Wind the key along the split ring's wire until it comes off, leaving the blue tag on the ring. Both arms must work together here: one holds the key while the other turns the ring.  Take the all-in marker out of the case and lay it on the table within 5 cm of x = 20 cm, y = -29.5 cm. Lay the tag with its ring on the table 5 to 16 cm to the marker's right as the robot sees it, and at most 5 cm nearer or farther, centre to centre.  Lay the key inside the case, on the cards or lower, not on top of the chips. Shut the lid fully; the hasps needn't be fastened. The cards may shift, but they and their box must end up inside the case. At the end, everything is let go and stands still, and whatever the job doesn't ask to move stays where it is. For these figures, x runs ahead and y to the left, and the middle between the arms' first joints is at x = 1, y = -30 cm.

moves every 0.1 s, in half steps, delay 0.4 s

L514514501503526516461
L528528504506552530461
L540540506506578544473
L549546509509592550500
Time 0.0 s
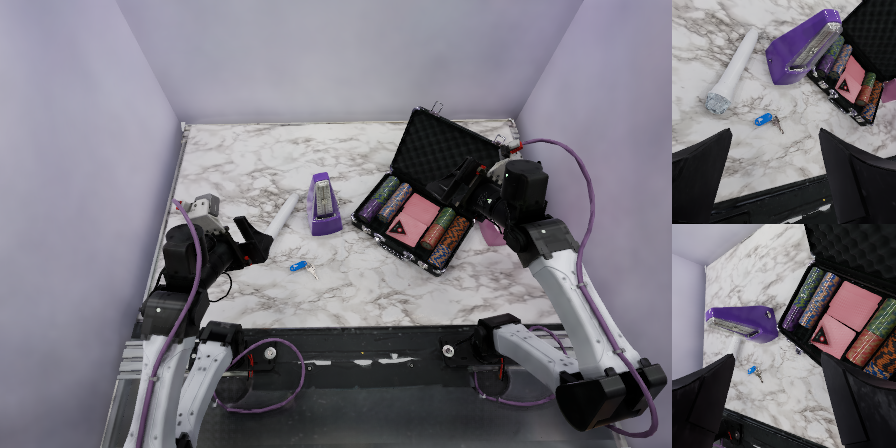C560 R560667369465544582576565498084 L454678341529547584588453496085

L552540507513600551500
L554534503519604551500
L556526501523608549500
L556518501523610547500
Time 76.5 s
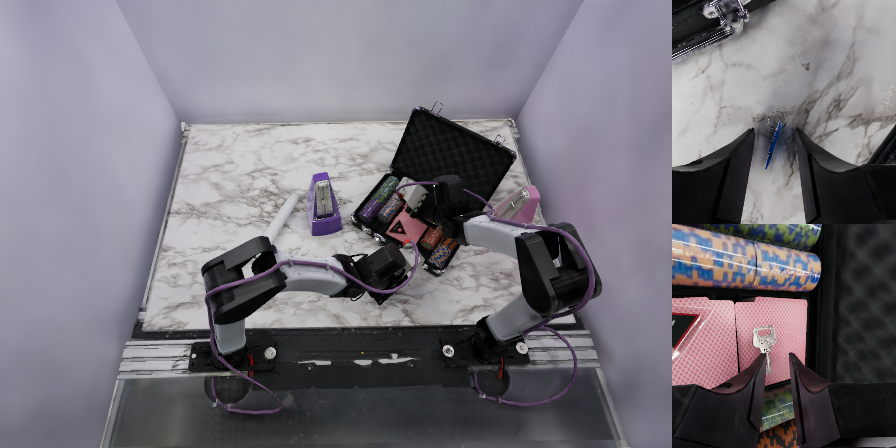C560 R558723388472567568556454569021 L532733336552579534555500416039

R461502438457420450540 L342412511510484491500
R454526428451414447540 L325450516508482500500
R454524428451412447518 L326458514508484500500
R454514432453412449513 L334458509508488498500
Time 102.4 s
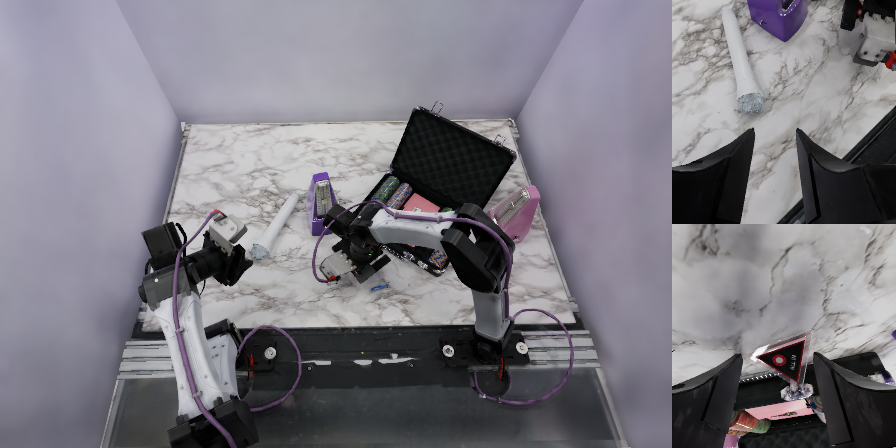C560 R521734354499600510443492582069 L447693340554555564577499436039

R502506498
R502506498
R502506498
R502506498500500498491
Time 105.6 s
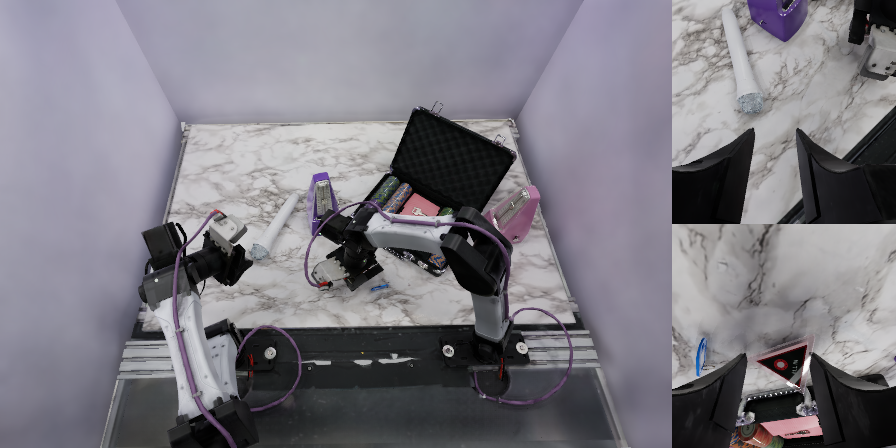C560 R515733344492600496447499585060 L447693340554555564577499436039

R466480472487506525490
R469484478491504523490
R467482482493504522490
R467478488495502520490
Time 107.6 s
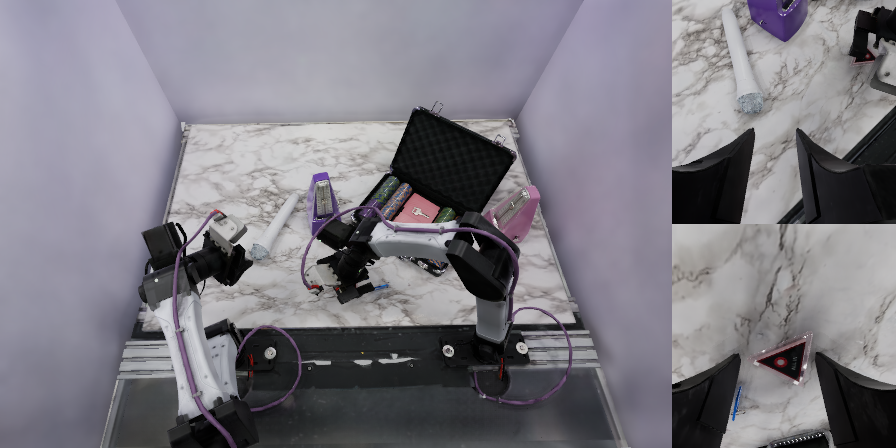C560 R506733333472594483455502589073 L447693340554555564577499436040

R491496490496498506500
R491496490496498506500
R491496490494498506500
R491496490494498506500
R491496490496498506500
R491496490496498506500
R491478490494498506500
R491460490494498506500
R502406498494504508500
R512352505496512508500
R544316532497534514500
R571298554501554520500
R608316568499572520500
R622338567495578516500
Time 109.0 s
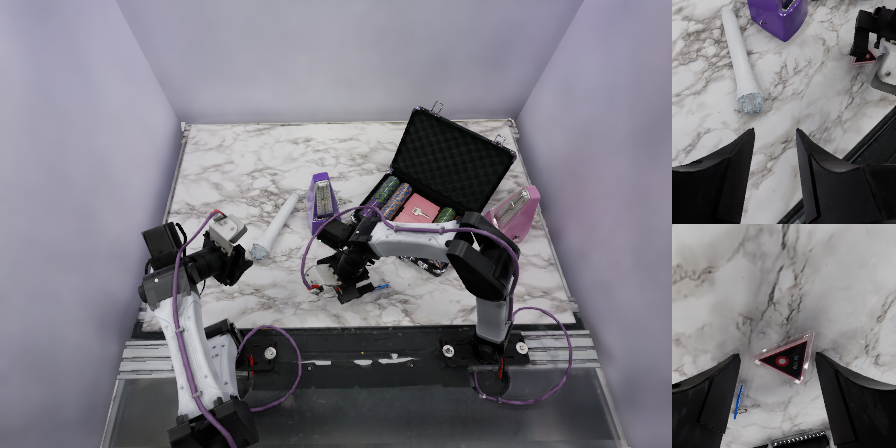C560 R506732333473595482455504589073 L447693340554555564577499436040

R620354563495578516500
R616358562495576516500
R616360568499572518500
R616360576503570520500
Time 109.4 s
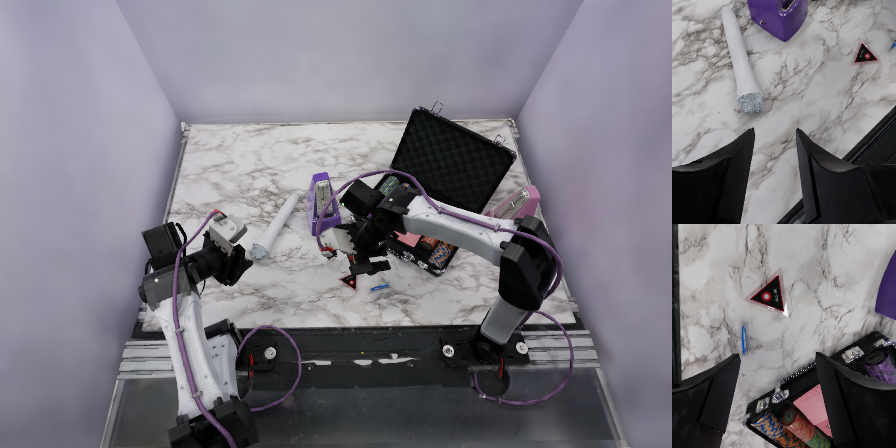C560 R516708343463592493480499598073 L447693340554555564577499436040

R615372588507560522500
R611384596511552523500
R600404611517538521500
R589424623519528521500
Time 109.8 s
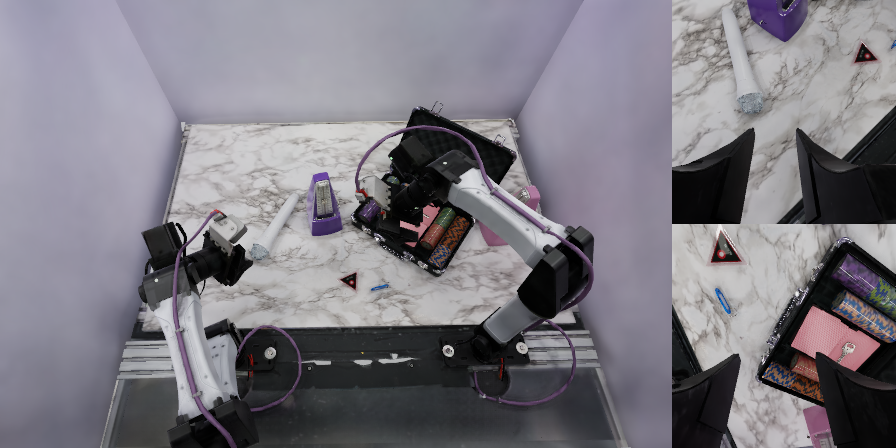C560 R534691358459591510520499598073 L447693340554555564577499436040

R580442636525516519500
R574446646533506516500
R571444654541500516500
R567438665547498515500
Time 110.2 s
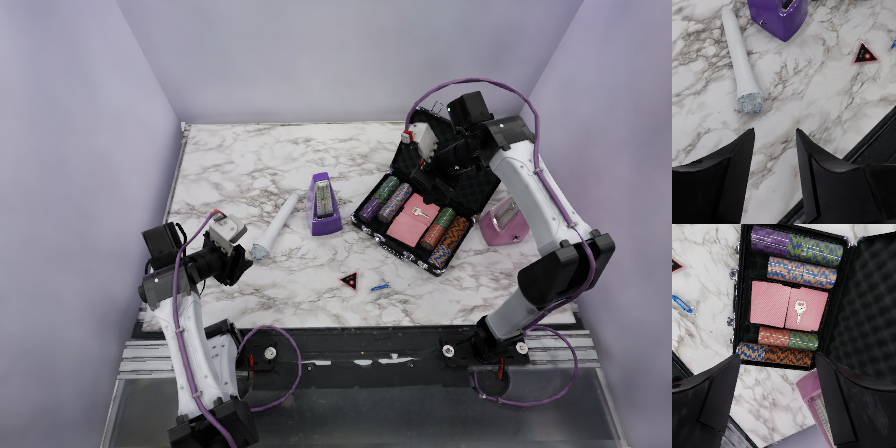C560 R553676378458586530550495586073 L447693340554555564577499436040

R568442671547498519500
R568448673547498521500
R543484626528498529500
R518514575510496534500
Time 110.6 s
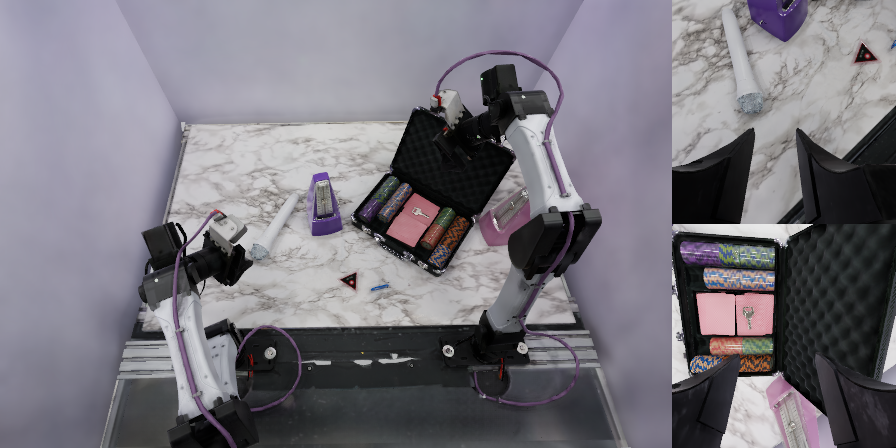C560 R567674401457581541559491580073 L447693340554555564577499436040

R489528521496494534500
R474516497492494533500
R471504490496494528481
R477496491497496524481
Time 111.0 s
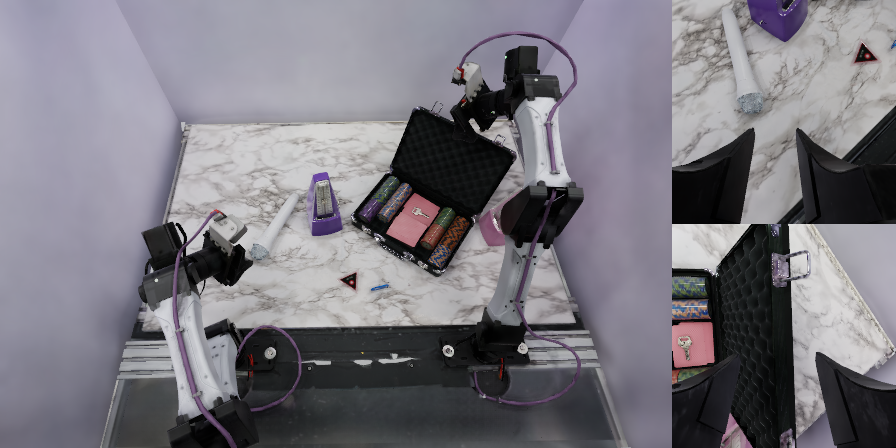C560 R579677425453571552564487576073 L447693340554555564577499436040

R486486497501498518486
R492470500507498514500
R496462504511498511500
R498464504511498509500
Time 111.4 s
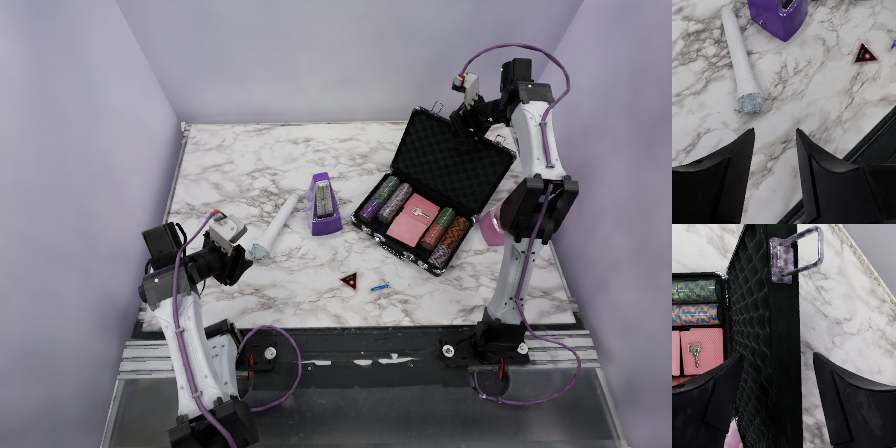C560 R577686425444570545564502577062 L447693340554555564577499436040

R498464504511498509500
R500466504510500507500
R500468504508500508500
R500470502508500506500
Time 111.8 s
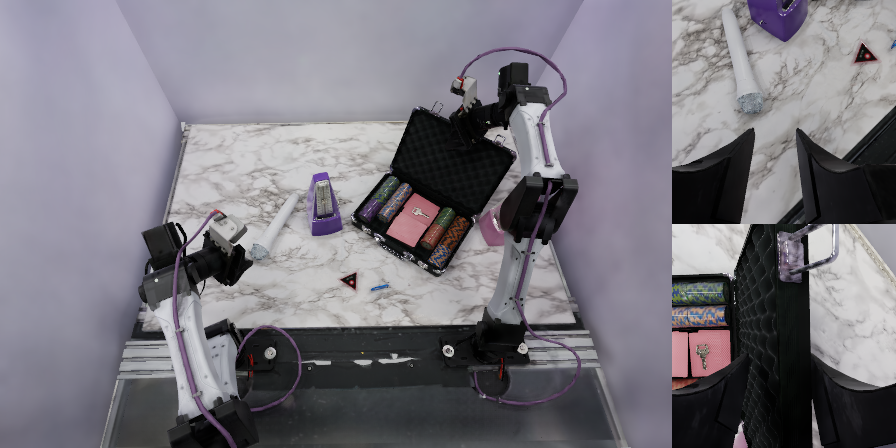C560 R576688425442569543563506577055 L447693340554555564577499436040

R498472498506498504500
R498476498506498500500
R498478498
R500480498
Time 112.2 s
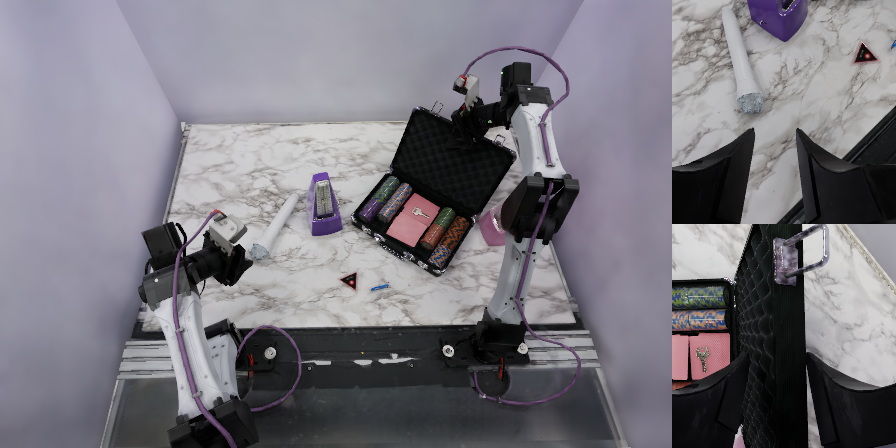C560 R576687425440567544563507577055 L447693340554555564577499436040

R500480498
R500482498
R500488498
R500498496
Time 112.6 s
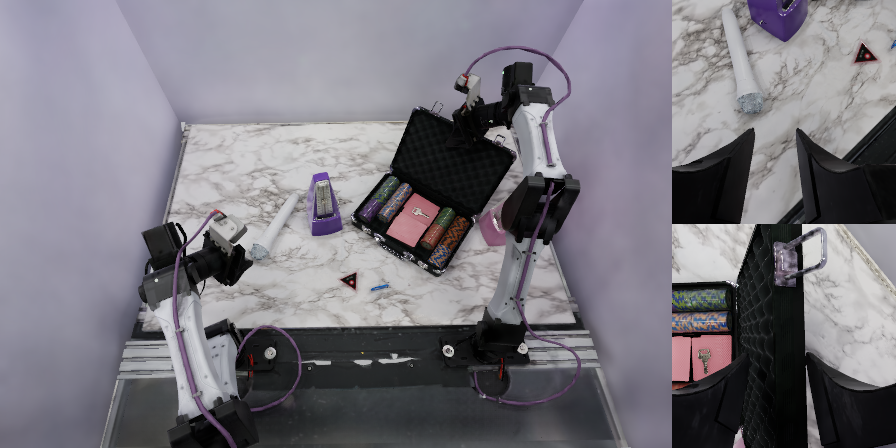C560 R576686425439566544563507577055 L447693340554555564577499436040

R500506498
R500510498
R500510498
R500510500
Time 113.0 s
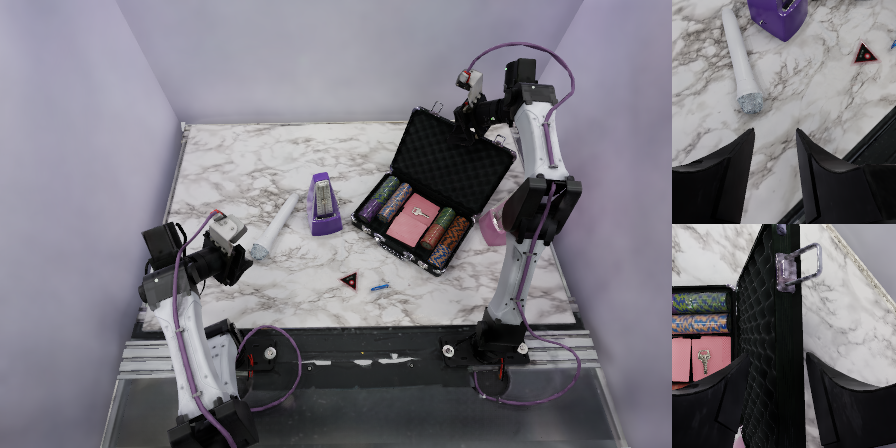C560 R576683425439564546563505578055 L447693340554555564577499436040

R502510500
R502510500
R502508502
R502508502
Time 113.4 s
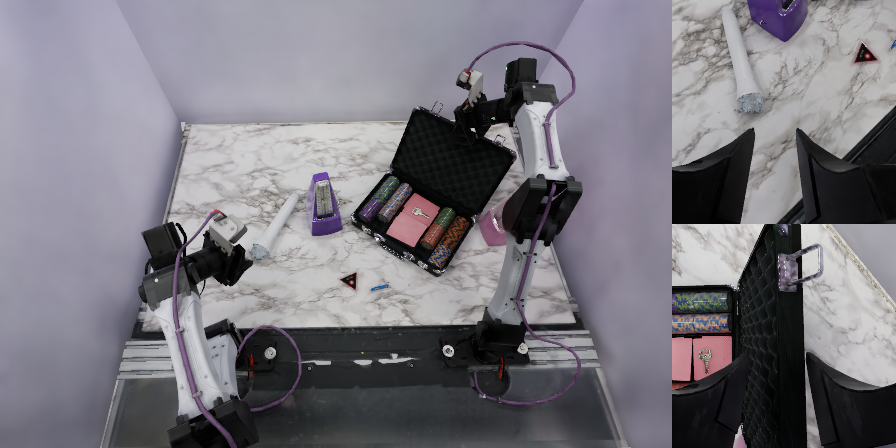C560 R576682425439564546563505578055 L447693340554555564577499436040

R502508502
R489508483498502492500
R476506465497504486500
R461494444501504476500
R444468435508502471500
R442466437505502476500
R440476437507504476500
R445490443509506473500
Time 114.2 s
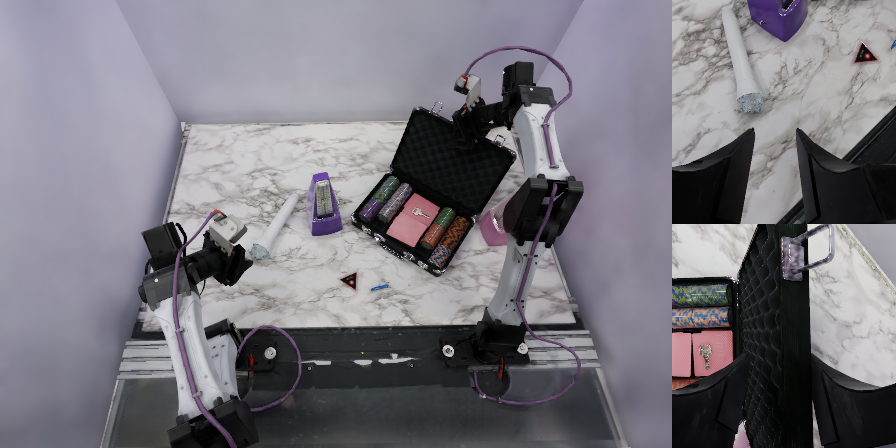C560 R576685423442568545564503577055 L447693340554555564577499436040

R457502448509508475500
R459502452509510477500
R466506462513510477500
R470510468515512477500
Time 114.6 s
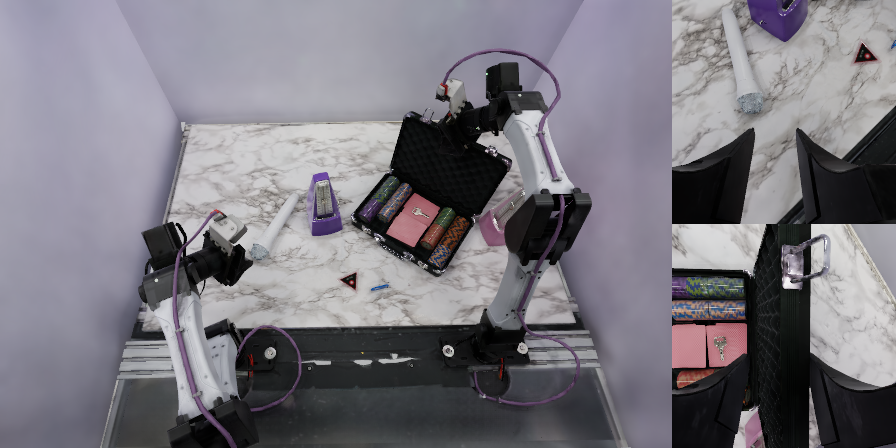C560 R566679412452574548562490578055 L447693340554555564577499436040

R470510468517512477500
R466512464520514471495
R464514462526516466495
R460522456528518464500
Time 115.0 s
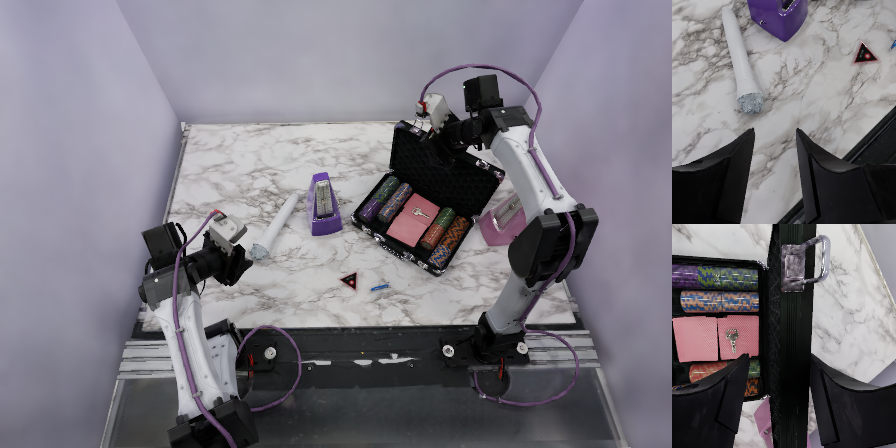C560 R559679403462577551559478577055 L447693340554555564577499436040

R460524456532520462500
R479514477529522474500
R483518481531522478500
R485520479535524480500
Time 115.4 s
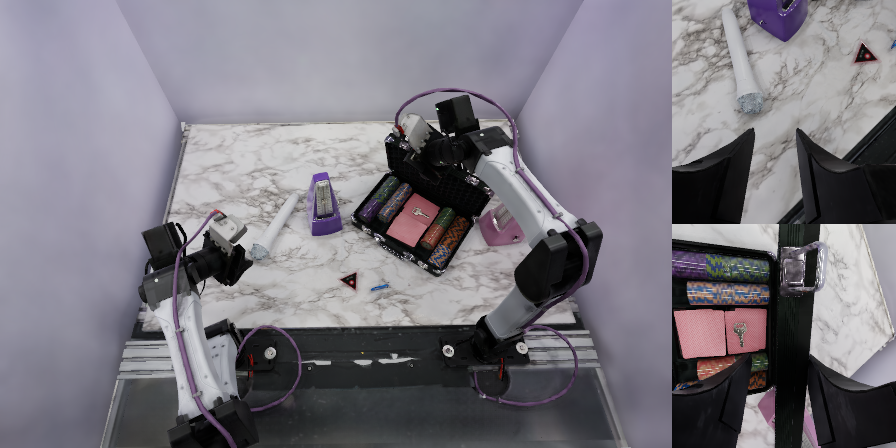C560 R552683394474579556554464576050 L447693340554555564577499436040

R489518483533522484500
R485528477535520482500
R481530479539518486500
R485522485539518490500
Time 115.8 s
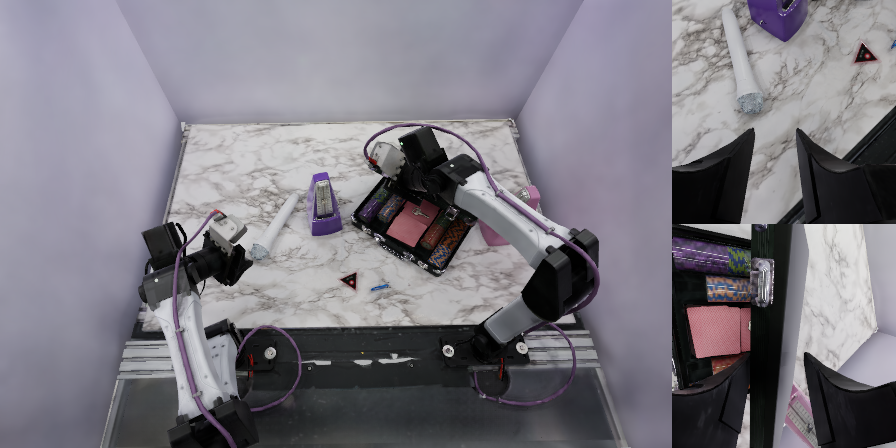C560 R544688385486577563547450572050 L447693340554555564577499436040

R481528483543516488500
R481530485547516489500
R485526491544516492500
R485538491542516492500
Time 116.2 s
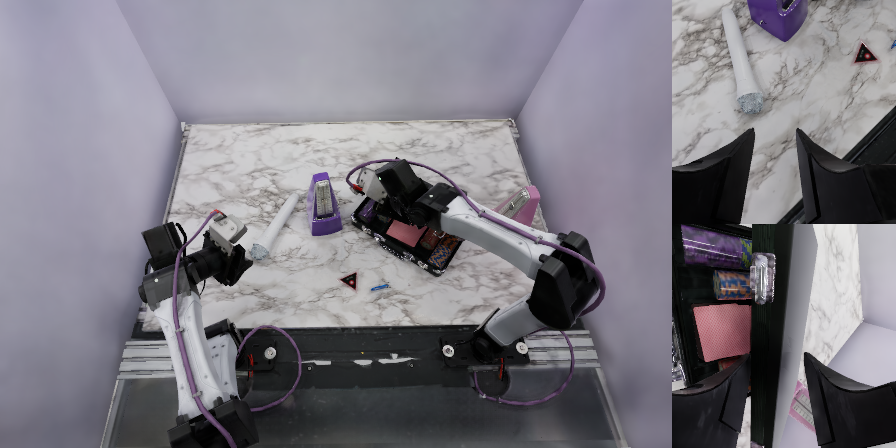C560 R539697378495571570541437566050 L447693340554555564577499436040

R488546497542518492500
R492546498538516494500
R494546496534514494500
R496536498532514498500
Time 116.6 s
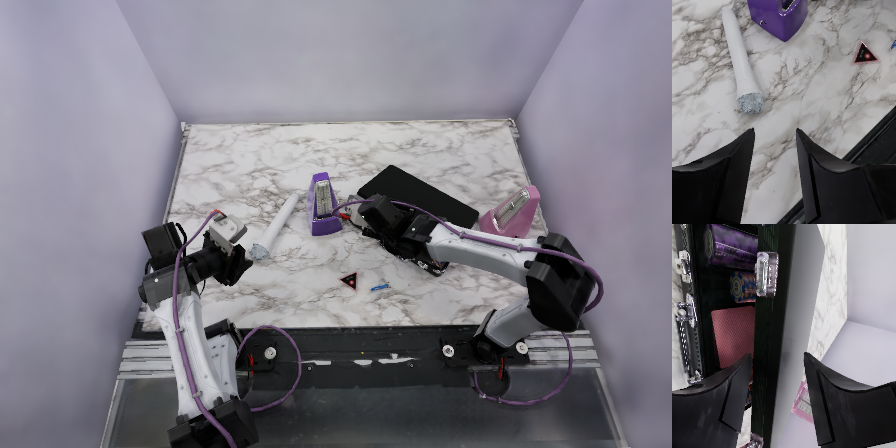C560 R535704372500561579534426558050 L447693340554555564577499436040

R496528500530514500500
R498528498524512501500
R502520502520512503500
R506514504518512505500
